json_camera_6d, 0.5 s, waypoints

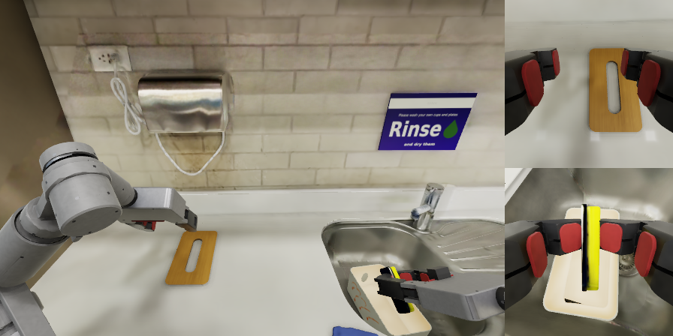R 406 333 718, -24 30 92, 96 -5 27, 2. L -247 174 735, 0 41 91, 100 5 -2, 106. Base. Camera 596, -1 -90 -44
{"right": {"position": [0.406, 0.333, 0.718], "rotation": [-0.126, -0.953, 0.275, 0.963, -0.051, 0.265], "gripper": 0.002}, "left": {"position": [-0.247, 0.174, 0.735], "rotation": [0.052, -0.912, 0.406, 0.999, 0.046, -0.024], "gripper": 0.106}, "base": [0.000, 0.000, 0.000]}

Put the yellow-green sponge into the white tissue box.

{"right": {"position": [0.404, 0.339, 0.713], "rotation": [-0.189, -0.949, 0.251, 0.946, -0.107, 0.307], "gripper": 0.000}, "left": {"position": [-0.247, 0.177, 0.736], "rotation": [0.058, -0.908, 0.415, 0.998, 0.048, -0.034], "gripper": 0.106}, "base": [0.000, 0.000, 0.001]}
